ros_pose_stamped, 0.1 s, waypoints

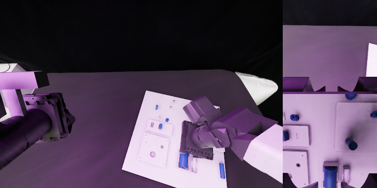R 249 -120 73, 11 1 -99, -30 -95 -4, 46. L 335 248 232, 74 0 -67, 0 -100 0, 25. Camera 208 49 547, 54 -3 -84, -5 -100 0
right_pose: {position: {x: 0.2495, y: -0.1197, z: 0.0733}, orientation: {x: -0.987, y: 0.150, z: -0.052, w: 0.012}}
right_gripper: {position: 0.0461}
left_pose: {position: {x: 0.3347, y: 0.2479, z: 0.2318}, orientation: {x: -0.913, y: 0.001, z: -0.407, w: 0.002}}
left_gripper: {position: 0.0248}

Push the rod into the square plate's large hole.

right_pose: {position: {x: 0.2779, y: -0.1513, z: 0.0933}, orientation: {x: -0.982, y: 0.114, z: -0.152, w: 0.011}}
right_gripper: {position: 0.0457}
left_pose: {position: {x: 0.3349, y: 0.2479, z: 0.2315}, orientation: {x: -0.912, y: 0.001, z: -0.409, w: 0.004}}
left_gripper: {position: 0.0246}
